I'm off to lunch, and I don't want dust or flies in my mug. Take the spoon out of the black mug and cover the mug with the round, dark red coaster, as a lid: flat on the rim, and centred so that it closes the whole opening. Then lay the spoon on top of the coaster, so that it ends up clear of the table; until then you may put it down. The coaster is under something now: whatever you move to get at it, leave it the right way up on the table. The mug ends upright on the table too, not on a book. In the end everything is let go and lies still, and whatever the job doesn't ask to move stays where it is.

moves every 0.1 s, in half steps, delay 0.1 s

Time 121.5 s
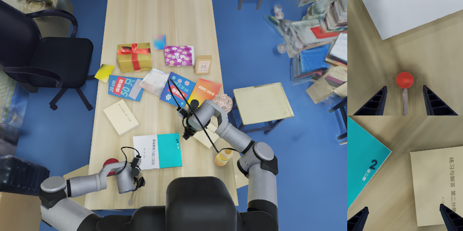C566 R521784353485598515570500572089e574714299 L447814293503599510597500475046e395710266

L500512500
L500512500
L500514500
L500510500
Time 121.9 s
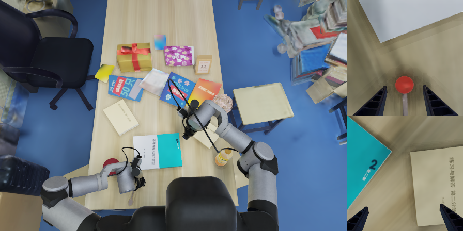C566 R521784353485598515570500572089e574714299 L447817293503599510597500475046e395711266

L499504498
hold
hold
hold
L499502498500500500460
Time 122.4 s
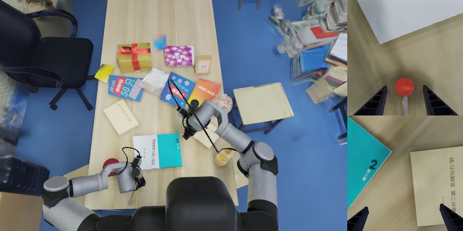C566 R521784353485598515570500572089e574714299 L447817293503599510597500475046e396712266

L500500500500500500460
L500500500500500500467
L500500500500500500479
L500500500500500500479
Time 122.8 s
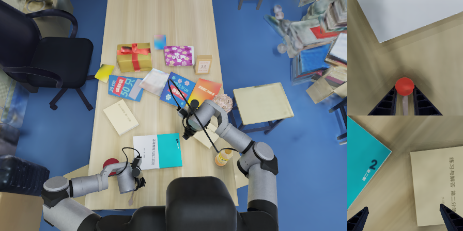C566 R521784353485598515570500572089e574714299 L447818293503599510597500475021e395712266

L500500500500500500479
L497480502
L493462504
L487432513
L486412514
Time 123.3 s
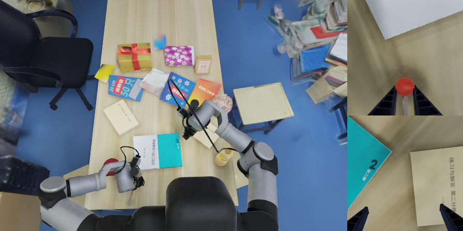C566 R521784353485598515570500572089e574714299 L446812293503600509597499475021e394708266

L476408525
L469414530504500499490
L456438539507498500490
L451460542507500500490
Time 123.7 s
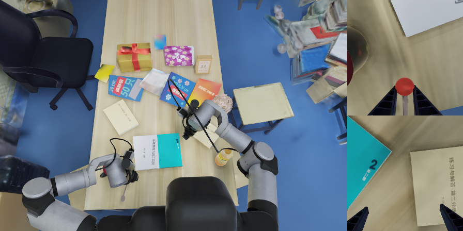C566 R521784353485598515570500572089e574714299 L440795297503599511597500475021e390695263

L454474535
L450480538506498498490
L447486540508498497490
L447490535506496501490
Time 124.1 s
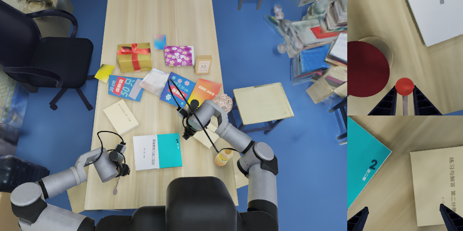C566 R521784353485598515570500572089e574714299 L431790305504599515597499475021e387687259

L471494522
L476494518502498499490
L476492521503500498490
L471492522
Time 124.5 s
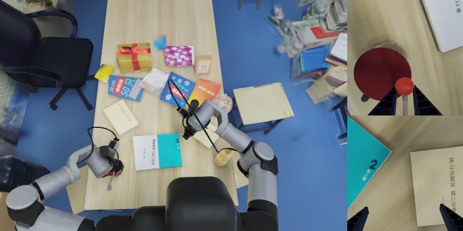C566 R521784353485598515570500572089e574714299 L424789309505599516597500476021e387685257

L478496514503498501490
L483496511
L487498509
L489498509
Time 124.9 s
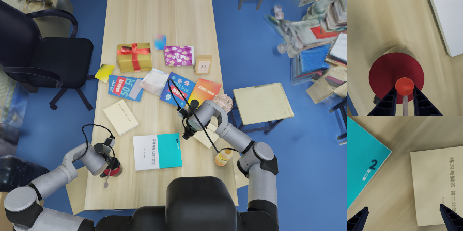C566 R521784353485598515570500572089e574714299 L420788312504598518597500476021e386683256

L489496509502498499490
L489496509
L488498508
L492498506
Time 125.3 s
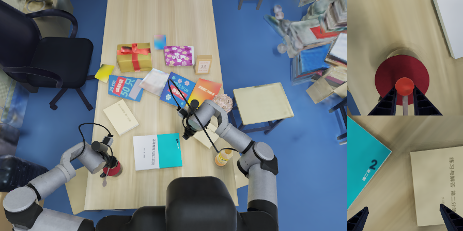C566 R521784353485598515570500572089e574714299 L418787313505598518597500477021e386683256

L495498503
L497498502
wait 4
L501514509
L503526515
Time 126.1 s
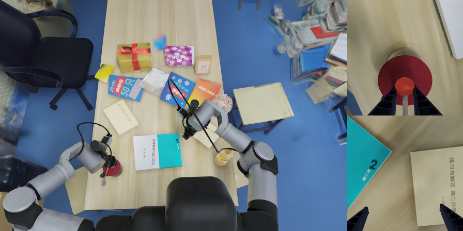C566 R521784353485598515570500572089e574714299 L417787314504598519597500477021e386683256

L505530511
L501520504
L500518500
L500518500
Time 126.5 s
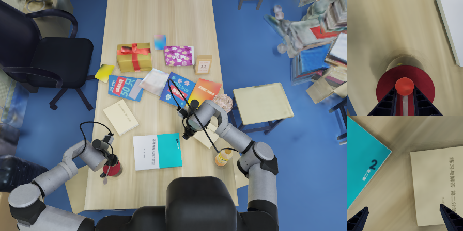C566 R521784353485598515570500572089e574714299 L418792317505598519597500477021e387687258

L502518499
L500514500
L502514499
L502514499
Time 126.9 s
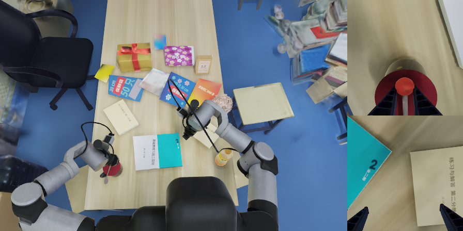C566 R521784353485598515570500572089e574714299 L418794317505598519597500477021e387689259

L502514499
L499512498
L501508497
L501504497
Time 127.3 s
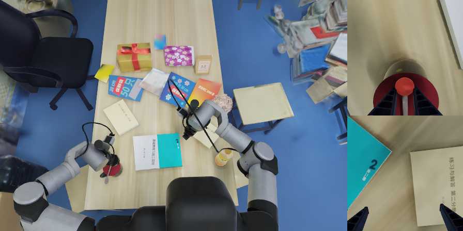C566 R521784353485598515570500572089e574714299 L418796317505598519597500477021e388690260

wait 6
L500500500502500499514
L500500500502500499514
L499500498500500500512
hold
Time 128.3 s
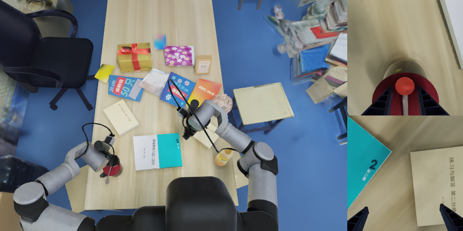C566 R521784353485598515570500572089e574714299 L418797317505598519597500477033e387690260

hold
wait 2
L500478500
L500456500
L496422491
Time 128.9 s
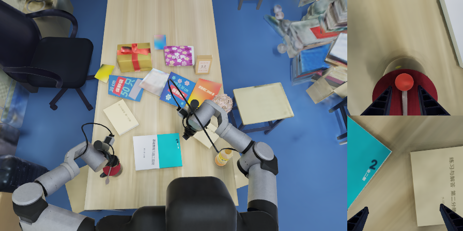C566 R521784353485598515570500572089e574714299 L418794316505598519597499477034e387688259

L496404476
L496422479
L499448484
L499476491
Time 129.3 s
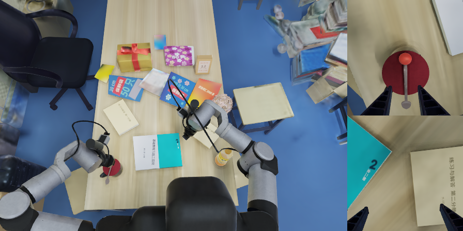C566 R521784353485598515570500572089e574714299 L417779312505598519597499478034e386678253

L499490498
hold
hold
hold
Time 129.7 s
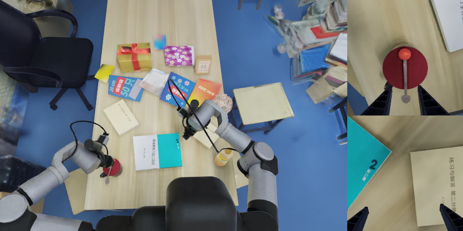C566 R521784353485598515570500572089e574714299 L417777312505598519597500477034e386676251

hold
hold
hold
hold
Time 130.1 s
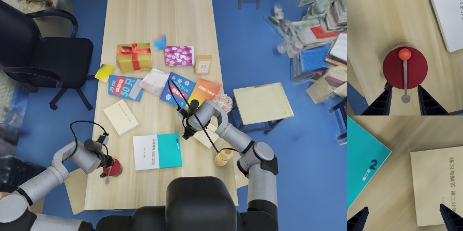C566 R521784353485598515570500572089e574714299 L417777312505598519597500477034e386676251

hold
hold
hold
hold
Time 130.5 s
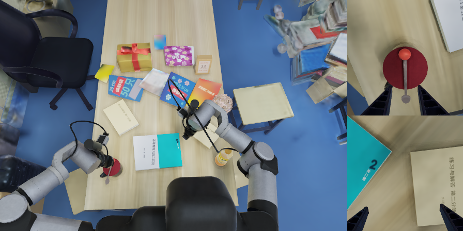C566 R521784353485598515570500572089e574714299 L417777312505598519597500477034e386676251

hold
hold
hold
hold
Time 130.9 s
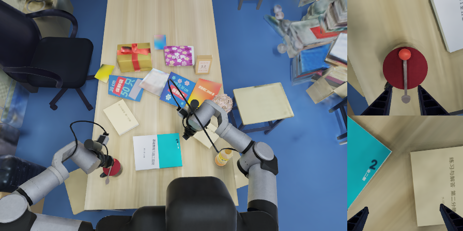C566 R521784353485598515570500572089e574714299 L417777312505598519597500477034e386676251

done
